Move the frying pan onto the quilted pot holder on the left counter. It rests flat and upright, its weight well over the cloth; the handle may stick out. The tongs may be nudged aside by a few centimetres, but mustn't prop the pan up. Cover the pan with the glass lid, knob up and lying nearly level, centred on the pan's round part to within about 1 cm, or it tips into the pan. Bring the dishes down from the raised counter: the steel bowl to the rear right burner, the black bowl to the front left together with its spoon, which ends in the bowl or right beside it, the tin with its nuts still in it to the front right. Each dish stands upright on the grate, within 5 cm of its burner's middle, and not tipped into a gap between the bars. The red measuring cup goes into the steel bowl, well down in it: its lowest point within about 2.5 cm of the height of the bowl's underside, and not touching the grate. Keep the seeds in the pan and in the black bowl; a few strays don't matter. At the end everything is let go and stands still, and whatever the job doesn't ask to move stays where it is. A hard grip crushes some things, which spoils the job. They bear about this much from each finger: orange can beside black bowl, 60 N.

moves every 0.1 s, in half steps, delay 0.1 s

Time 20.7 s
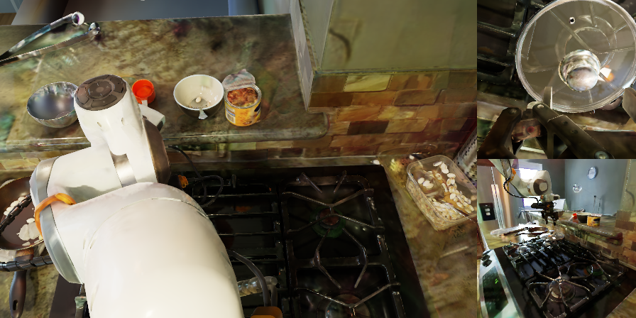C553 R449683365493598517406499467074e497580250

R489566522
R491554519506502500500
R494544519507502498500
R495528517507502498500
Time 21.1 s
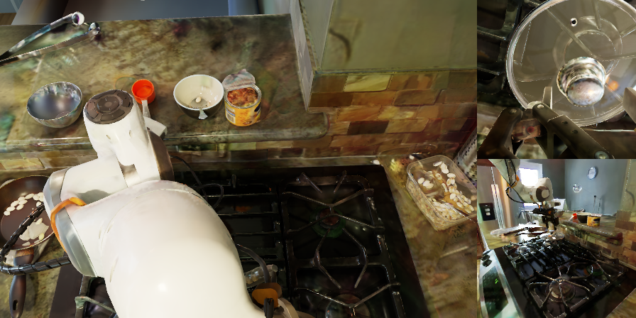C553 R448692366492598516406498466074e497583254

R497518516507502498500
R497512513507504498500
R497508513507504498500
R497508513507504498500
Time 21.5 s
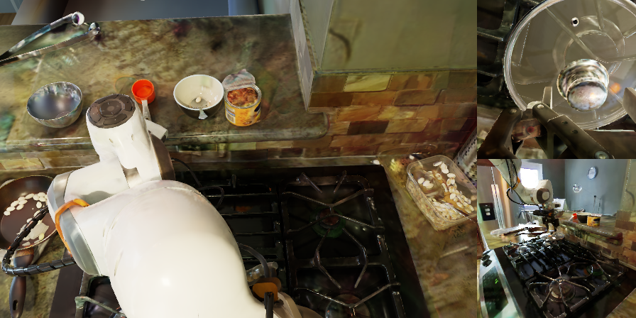C553 R447693366492598516406498466074e497584255

R497508513507502498500
R498508509507502498460
R499508504504502498460
R501506501501502499460
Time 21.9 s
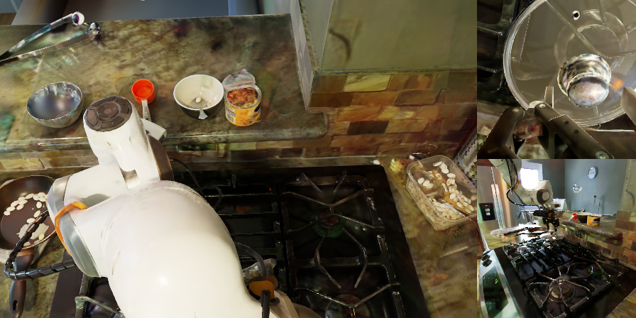C553 R447694368493598520406500467061e497584256

R501502499500500500460
R501500499500500500460
R501498499500500500460
R501498499500500500460
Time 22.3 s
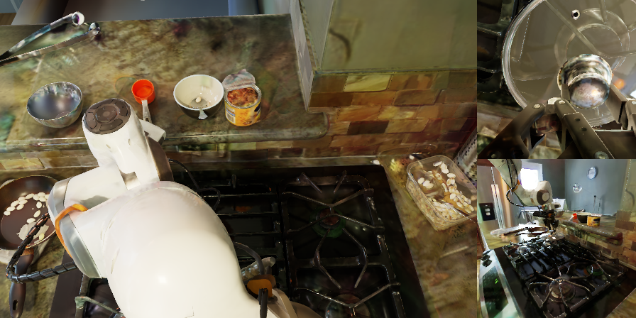C553 R447694368493598520405500467043e497584256

R501498499500500500460
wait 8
R501476499
R501454499
R466432496500494500490
R429410493500488500490
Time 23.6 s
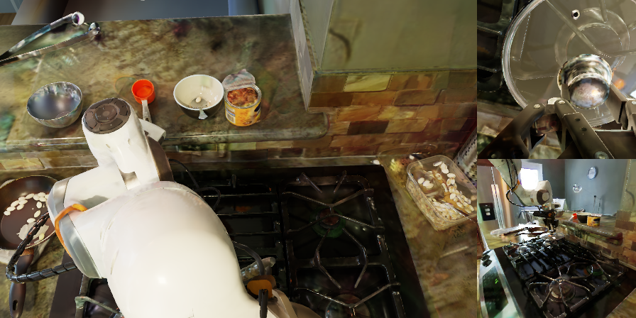C553 R447692368493598521406500467043e496584255

R373424489497480500490
R331446486497474500490
R309472489496472502490
R306492496497472500490
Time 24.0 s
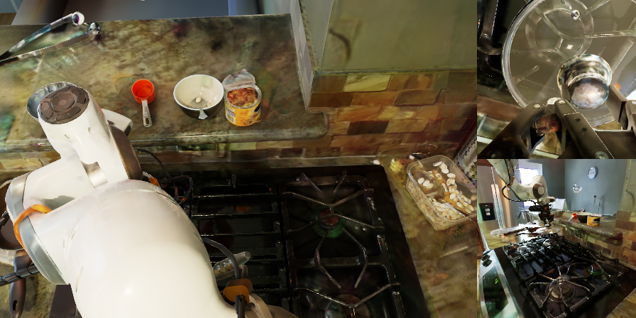C553 R427684364491597520410501457043e492584255

R319504508496474499490
R334506516496476499490
R355504521496480502490
R370500523496484502490
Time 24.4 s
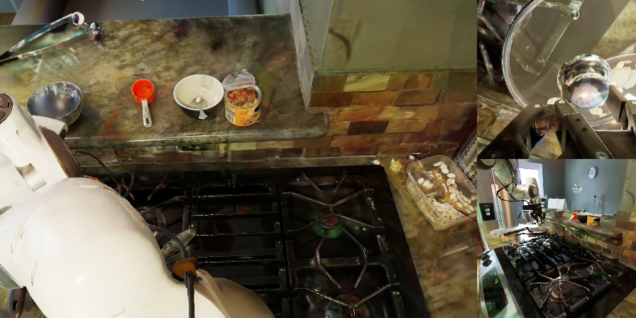C553 R401686361488598519417501444043e484590261

R392498525497486500490
R408494523497488500490
R428492521499492499490
R443492519497494497490
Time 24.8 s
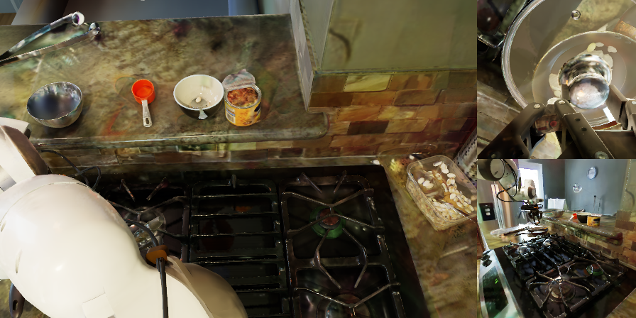C553 R387687362487598518421500439043e478597266

R464490519
R478490518
R490490518
R494490516
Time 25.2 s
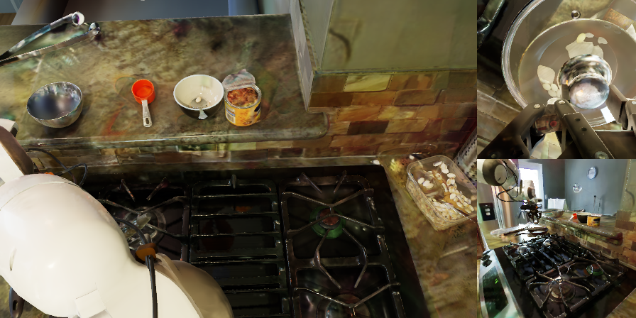C553 R383687362487598517422500438043e475600268

R495490514
R494488513
R492488512
R493490507
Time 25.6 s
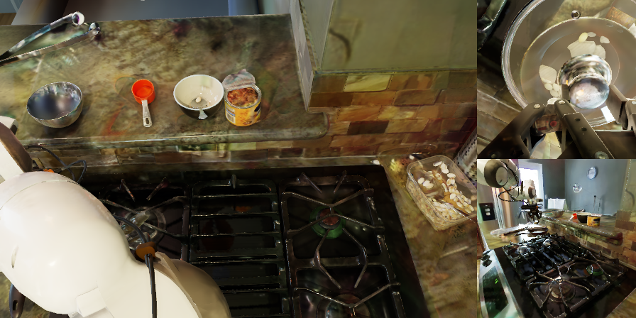C553 R383686364488598516422501438043e474601269

R497494503
hold
hold
hold
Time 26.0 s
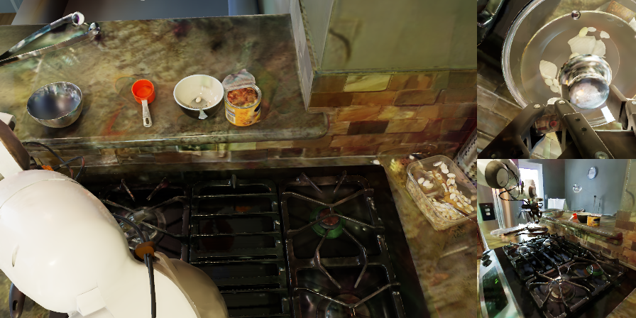C553 R382686364488598516422501438043e474602270

hold
R488510508
R476520518
R459532531
R449542540
R456548538
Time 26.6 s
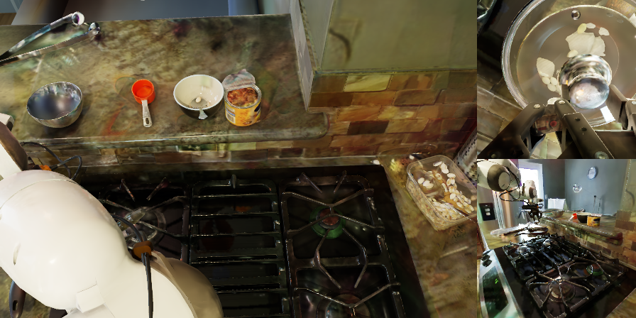C553 R379689366488598516422500437043e471607272

R465550533
R480542525
R490534518
R495518514
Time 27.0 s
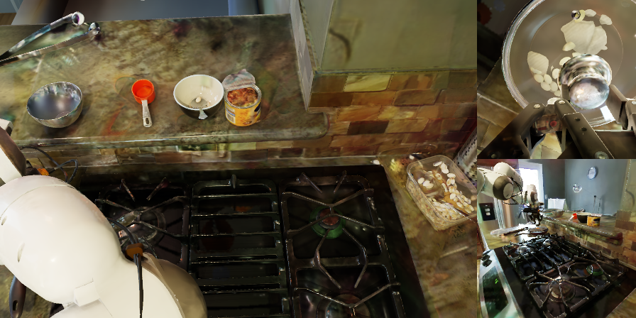C553 R375696369487598515422499437043e467614275

R496506510
R496498510
R498496509
R498498509
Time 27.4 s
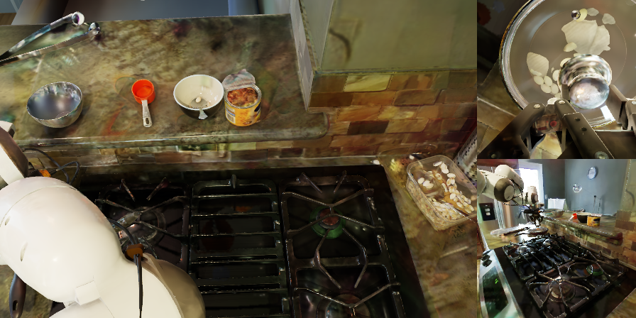C553 R375697369487598515422499437043e467615276

R499500507
R499500504
R497500503
hold
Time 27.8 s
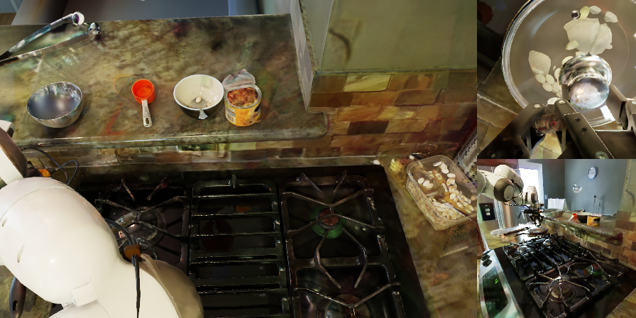C553 R375697370488598516422501437043e466615275

hold
hold
hold
hold
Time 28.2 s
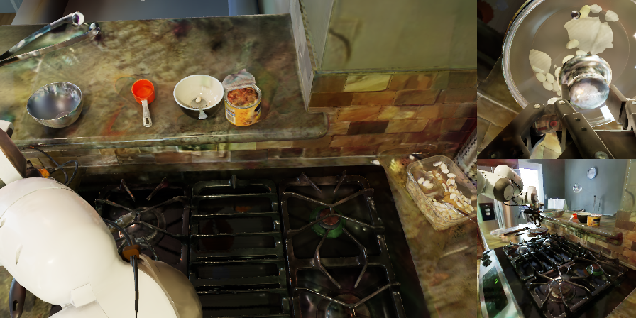C553 R375697370488598516422501437043e466615275

hold
R499504499
R500508497
R500512497
R500514497
R500514497
